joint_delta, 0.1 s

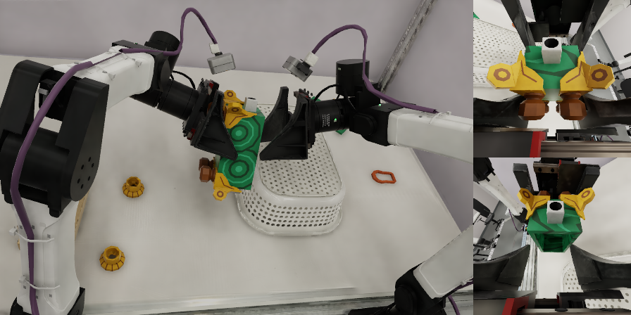R joints 20 85 56 0 -68 0, 269 -36 213, -2 98 -20, 88 -8 -47, 90. L joints -23 103 82 -42 73 32, 277 18 201, -25 -93 -25, -87 10 49, 77. Camera -249 190 731, 66 -24 -71, -15 -97 19

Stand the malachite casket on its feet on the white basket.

R529516494566551546501 L500501501497496501459
